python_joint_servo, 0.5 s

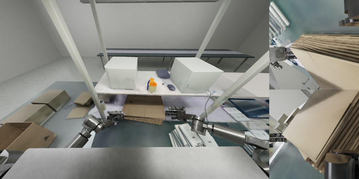R joints -85 52 -144 88 -8 -41 -21, 508 -370 147, 31 95 -3, -8 5 100, 121, tips -60 -30 152, -100 -165 147, -77 -188 142, -6 -90 64. L joints -97 -81 -58 95 10 -64 56, 447 121 167, 24 -97 6, 22 -1 -98, 128, tips -62 47 147, -95 191 126, -73 218 120, -11 105 32. Torso joints 45. Base. Camera 56 1 860, 76 0 -65, -1 -100 0
right.servo_j([-1.477, 0.901, -2.510, 1.531, -0.138, -0.710, -0.369])
right.gripper.move(0.121)
right.move_thumb(-0.060, -0.030, 0.152)
right.move_index(-0.100, -0.165, 0.147)
right.move_middle(-0.077, -0.188, 0.142)
right.move_ring(-0.006, -0.090, 0.064)
left.servo_j([-1.688, -1.417, -1.016, 1.662, 0.168, -1.116, 0.977])
left.gripper.move(0.128)
left.move_thumb(-0.062, 0.047, 0.147)
left.move_index(-0.095, 0.191, 0.126)
left.move_middle(-0.073, 0.218, 0.120)
left.move_ring(-0.011, 0.105, 0.032)
torso.move(0.045)
base.move(0.000, 0.000, 0.000)

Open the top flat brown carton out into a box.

right.gripper.move(0.124)
right.move_thumb(-0.060, -0.031, 0.151)
right.move_middle(-0.077, -0.188, 0.143)
left.servo_j([-1.674, -1.421, -1.005, 1.680, 0.182, -1.125, 0.969])
left.move_index(-0.094, 0.191, 0.126)
